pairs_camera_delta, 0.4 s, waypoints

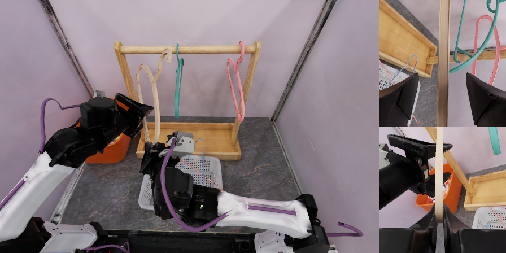R -112 53 503, -25 -75 61, 81 18 56, 7. L -153 -37 602, 23 -46 86, 50 -70 -51, 68. Camera 849, -2 -68 -73

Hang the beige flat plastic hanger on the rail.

R: position x=-1 y=+0 z=+0 rotation rx=+0.0 ry=+0.0 rz=-0.1 grip=-7 | L: position x=-27 y=+4 z=-23 rotation rx=-0.6 ry=+0.0 rz=+2.3 grip=+1
